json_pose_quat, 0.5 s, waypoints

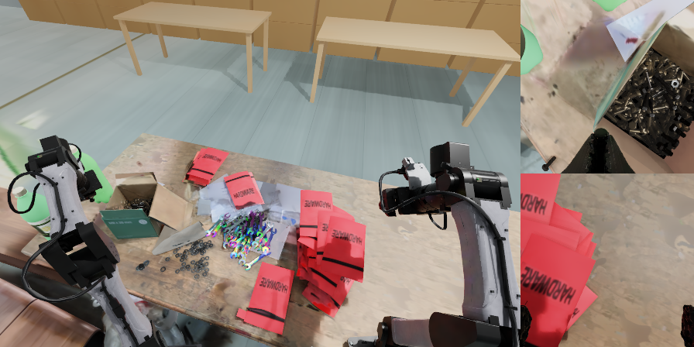R 274 -347 323, 50 2 -87, 1 -100 -1, 94. L 417 569 238, 34 23 -91, 58 -82 1, 7. Camera -123 46 867, 70 -3 -71, -5 -100 0
{"right": {"position": [0.274, -0.347, 0.323], "rotation": [0.008, -0.967, -0.005, -0.256], "gripper": 0.094}, "left": {"position": [0.417, 0.569, 0.238], "rotation": [0.060, -0.931, -0.298, -0.203], "gripper": 0.007}}

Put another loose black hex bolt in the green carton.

{"right": {"rotation": [0.008, -0.966, -0.006, -0.257]}, "left": {"position": [0.502, 0.524, 0.171], "rotation": [0.024, -0.827, -0.521, -0.212], "gripper": 0.000}}
